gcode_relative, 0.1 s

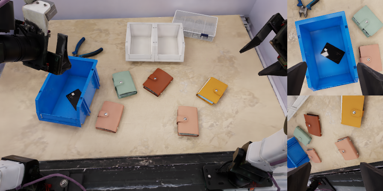R 272 -349 243, 40 30 -86, -57 -65 -50, 80. L 290 219 251, 69 -30 -66, -41 -91 -1, 80. Camera -119 -15 702, 53 -2 -85, -4 -100 0

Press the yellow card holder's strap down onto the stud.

T1 G91 G1 X0.0 Y0.0 Z0.0 A0.0 B0.0 C0.0 S80.0
T2 G91 G1 X-0.3 Y-0.2 Z0.4 A0.0 B0.0 C0.0 S79.8
